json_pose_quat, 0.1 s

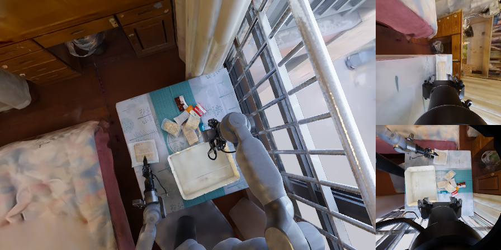R 382 -456 295, 4 13 -99, 94 -34 0, 88. L 498 -125 25, 82 -38 -43, 39 -17 90, 41. Camera 413 -333 1361, 7 -6 -100, -62 -79 1
{"right": {"position": [0.382, -0.456, 0.295], "rotation": [0.041, -0.818, -0.572, -0.055], "gripper": 0.088}, "left": {"position": [0.498, -0.125, 0.025], "rotation": [0.452, 0.711, 0.456, 0.287], "gripper": 0.041}}

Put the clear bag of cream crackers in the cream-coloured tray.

{"right": {"position": [0.383, -0.456, 0.295], "rotation": [0.041, -0.817, -0.572, -0.055]}, "left": {"position": [0.499, -0.125, 0.026], "rotation": [0.451, 0.711, 0.456, 0.288], "gripper": 0.034}}
